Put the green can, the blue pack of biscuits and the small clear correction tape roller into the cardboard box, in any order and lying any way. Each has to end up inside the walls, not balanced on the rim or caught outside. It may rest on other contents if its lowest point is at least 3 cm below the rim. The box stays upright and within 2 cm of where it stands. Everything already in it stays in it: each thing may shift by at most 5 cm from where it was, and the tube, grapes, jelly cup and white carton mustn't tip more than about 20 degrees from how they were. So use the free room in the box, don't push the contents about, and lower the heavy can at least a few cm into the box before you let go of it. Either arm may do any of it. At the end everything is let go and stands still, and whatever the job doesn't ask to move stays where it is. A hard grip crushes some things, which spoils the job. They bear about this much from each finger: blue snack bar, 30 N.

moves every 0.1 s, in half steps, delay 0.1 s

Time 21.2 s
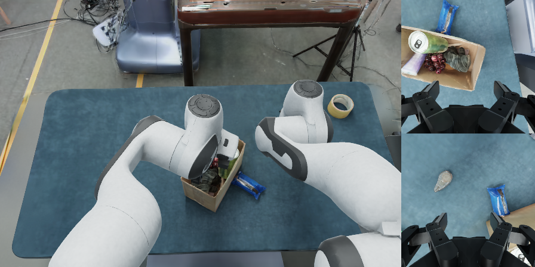C560 R568746371502600499421500438070e571629266 L502729349499600502472502404085e451630246

R576508502504516505500 L583534519496506498500
R580510502502516503500 L584542521496508498500
R582512505504516502500 L582546522497508500500
R592516505504518502500 L588552526498510501500
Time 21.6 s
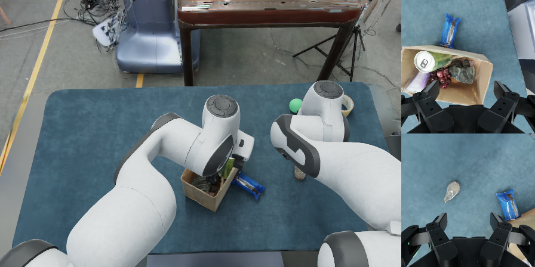C560 R579747371501600498415500447070e572629266 L513733351500600501467501405085e454629254

R579516507504514502500 L574544521498508501500
R582528508504514502500 L577552521498510501500
R584538511503516500500 L575560522498510501500
R593550512503518500500 L581568523498512501500
